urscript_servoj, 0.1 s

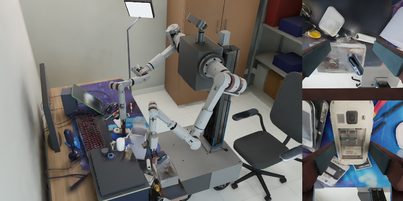R joints 156 -107 -123 -43 31 99 53, 548 53 50, 4 16 -99, -26 -95 -16, 62. L joints -115 -85 103 -113 -12 133 -18, 484 407 110, 5 1 -100, 0 -100 -1, 78. Camera 867 1476 1287, -28 -78 -56, -94 34 0
servoj([2.7228, -1.8639, -2.1430, -0.7492, 0.5337, 1.7318, 0.9224]) # right
rq_move(54) # right
servoj([-2.0006, -1.4896, 1.8053, -1.9798, -0.2041, 2.3269, -0.3228]) # left
rq_move(0) # left

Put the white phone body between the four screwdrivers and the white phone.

servoj([2.7596, -1.9096, -2.1261, -0.6451, 0.5204, 1.6736, 1.0929]) # right
rq_move(100) # right
